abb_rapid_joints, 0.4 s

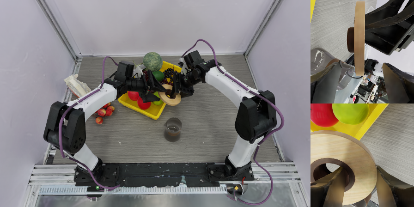R joints 24 105 88 -48 -20 24, 343 -72 142, 21 48 -85, 14 -88 -46, 42. L joints -24 97 67 -12 44 -60, 323 9 191, 22 -85 -47, 13 -45 88, 61. Camera -113 15 853, 50 2 -87, 0 -100 -3
T_ROB_R: MoveAbsJ [23.8,105.1,88.0,-48.2,-20.2,23.9], vmax, fine, tool0;
T_ROB_R: g_MoveTo 42.5;
T_ROB_L: MoveAbsJ [-23.8,96.5,67.2,-11.7,43.7,-59.6], vmax, fine, tool0;
T_ROB_L: g_MoveTo 61.2;

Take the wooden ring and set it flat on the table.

T_ROB_R: MoveAbsJ [23.8,105.1,88.0,-48.2,-20.1,23.9], vmax, fine, tool0;
T_ROB_R: g_MoveTo 0.0;
T_ROB_L: MoveAbsJ [-24.7,96.7,66.6,-10.7,42.3,-60.5], vmax, fine, tool0;
T_ROB_L: g_MoveTo 19.6;
